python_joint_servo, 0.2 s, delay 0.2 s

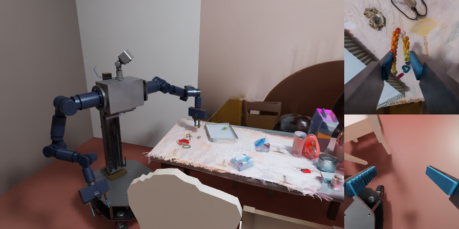R joints 88 -74 58 95 -4 -63 -144, 421 -420 -142, 46 0 -89, 1 -100 1, 92. L joints -74 -21 86 -134 -66 96 43, 341 572 74, 0 0 -100, -99 -14 0, 29. Torso joints 526. Base. Head 46 52. Camera 1467 -877 847, -66 67 -34, 71 70 0
right.servo_j([1.536, -1.296, 1.019, 1.661, -0.066, -1.093, -2.513])
right.gripper.move(0.092)
left.servo_j([-1.289, -0.374, 1.493, -2.337, -1.159, 1.668, 0.755])
left.gripper.move(0.029)
torso.move(0.526)
base.move(0.000, 0.000, 0.000)
head.move(0.799, 0.899)

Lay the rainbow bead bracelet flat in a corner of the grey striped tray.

left.servo_j([-1.282, -0.387, 1.366, -2.134, -1.195, 1.684, 0.990])
left.gripper.move(0.000)
base.move(0.000, 0.000, -0.001)
